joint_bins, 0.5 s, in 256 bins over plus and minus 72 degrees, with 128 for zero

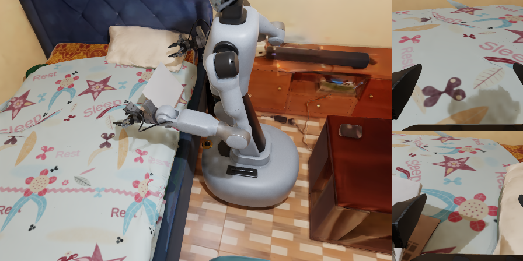R joints -104 61 53 118 30 -5 -20, 419 -331 425, 93 25 -26, 26 -96 0, 98. L joints 76 -80 -31 -115 -7 23 5, 535 219 403, 95 -13 -28, -13 -99 1, 98. Camera -147 1185 1489, 18 -64 -75, -98 -21 -6

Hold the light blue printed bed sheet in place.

152 99 118 107 121 129 110 76 124 130 136 116 113 153 118 255
